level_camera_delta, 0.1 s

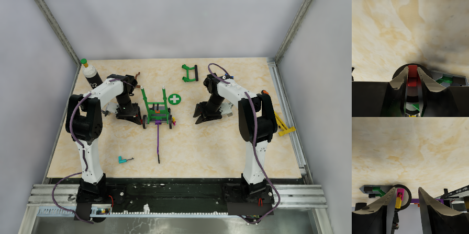R 70 892 489, -28 95 -12, 21 -7 -98, 34. L -217 908 490, 2 98 -22, 2 22 98, 14. Camera 946, -3 87 49, 100 4 0

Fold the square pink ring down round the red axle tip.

R500500500500500500501 L485503502497503501486
